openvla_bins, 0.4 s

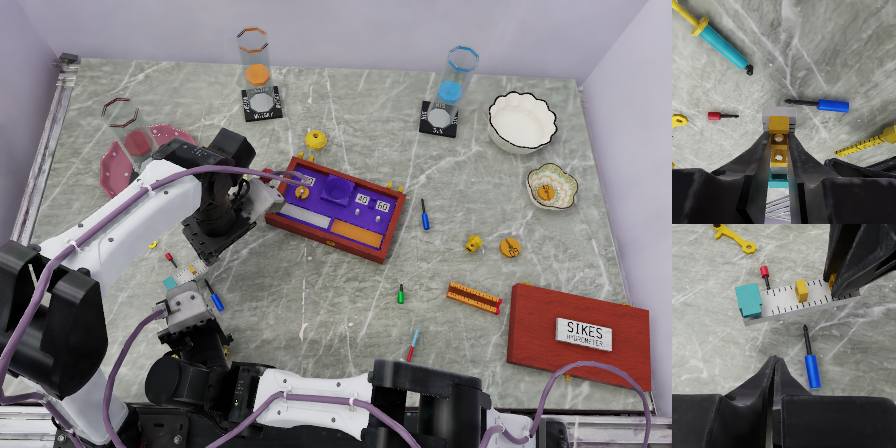R -232 136 786, -41 -67 62, 90 -38 19, 0. L -214 52 814, -4 41 91, 65 70 -29, 13. Camera 851, 5 -40 -92

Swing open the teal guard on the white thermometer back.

128 128 128 128 128 126 0 128 128 128 128 128 128 0
